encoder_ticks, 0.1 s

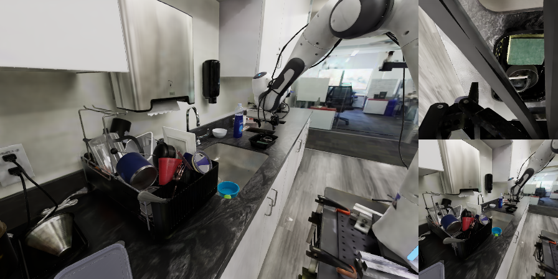R joints -19 29 -17 -107 -30 145 85, 531 -446 156, -6 -47 -88, 99 -11 -1, 86. Camera 247 570 441, 54 -77 -34, -82 -58 0
1835,2380,1852,828,1711,3693,3015,86

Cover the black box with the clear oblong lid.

1848,2359,1865,803,1687,3703,2972,86
